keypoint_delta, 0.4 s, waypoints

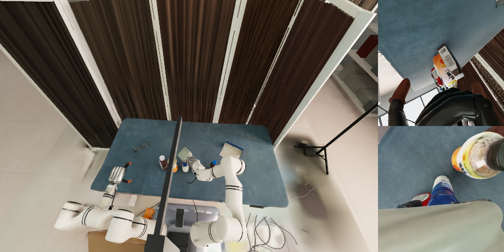R -20 1099 556, 0 100 0, -64 0 77, 64, tips -4 92 126, -13 143 139, -22 88 97, -31 92 71, -55 89 70. L -404 1097 463, 73 57 37, -10 -46 88, 100, tips 28 65 139, 35 157 145, 43 80 90, 57 86 78, 70 89 63. Camera 1264, 0 78 62, 100 0 0

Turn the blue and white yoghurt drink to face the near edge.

R502500501502499497495499503t500500500i500500500
